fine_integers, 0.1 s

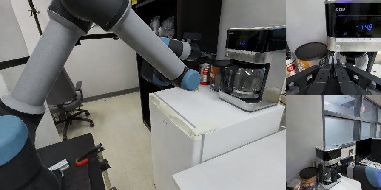R 804 169 246, 96 -7 -26, -8 -100 0, 2. Camera 202 -396 405, 34 85 -41, 91 -41 -8
80354,16890,24563,24595,-919,18766,161

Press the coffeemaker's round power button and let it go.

83833,15376,24159,24563,-1000,18741,34
